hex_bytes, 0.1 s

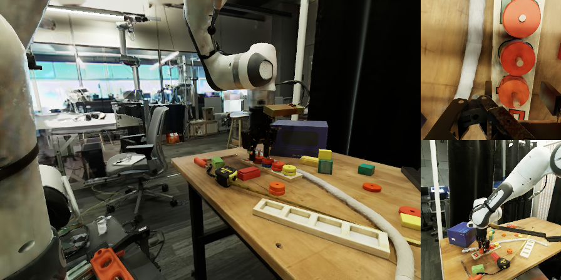R 157 212 662, 0 100 0, -84 0 -54, 56. Camera 246, -1 22 98, 100 3 0

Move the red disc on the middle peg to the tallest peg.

8017FA7FE80080080052C
